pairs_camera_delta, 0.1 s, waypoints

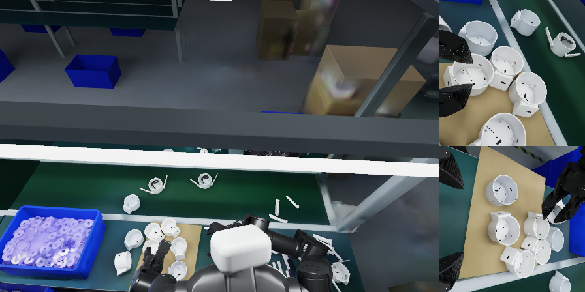R -69 504 1158, -68 50 54, -5 -76 64, 92. L -339 540 1173, -25 2 97, 85 48 21, 31. Camera 1383, 2 -63 -77

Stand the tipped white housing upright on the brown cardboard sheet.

R: position x=+1 y=+0 z=+0 rotation rx=+0.0 ry=+0.0 rz=+0.0 | L: position x=-44 y=+22 z=-17 rotation rx=-2.2 ry=-17.6 rz=+16.0 grip=+1
